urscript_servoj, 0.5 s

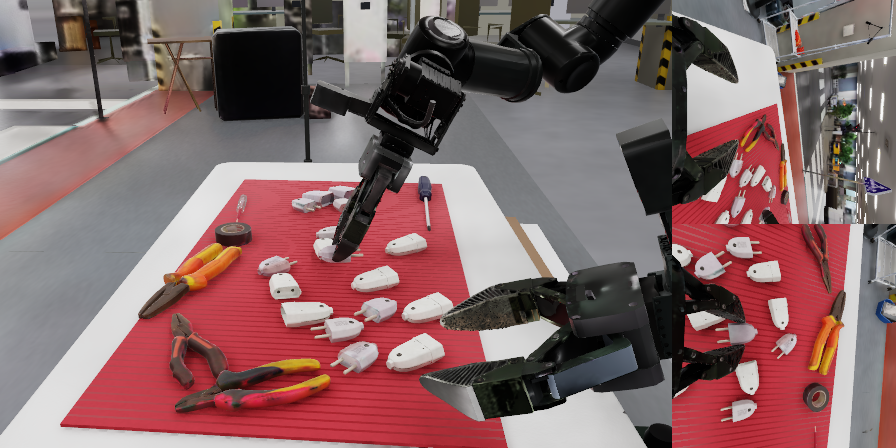R joints -38 -8 38 -79 -85 55 -70, 528 -13 45, 44 3 -90, 6 -100 -1, 35. L joints 0 88 -56 -108 67 -34 15, 442 370 126, 90 -25 -37, -27 -96 0, 86. Camera 483 787 395, 6 -93 -36, -100 -6 0
servoj([-0.6707, -0.1330, 0.6698, -1.3776, -1.4922, 0.9675, -1.2260]) # right
rq_move(160) # right
servoj([-0.0068, 1.5374, -0.9731, -1.8888, 1.1709, -0.5937, 0.2582]) # left
rq_move(23) # left

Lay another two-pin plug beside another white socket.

servoj([-0.6947, -0.1619, 0.7872, -1.3168, -1.4864, 0.8598, -1.1490]) # right
rq_move(123) # right
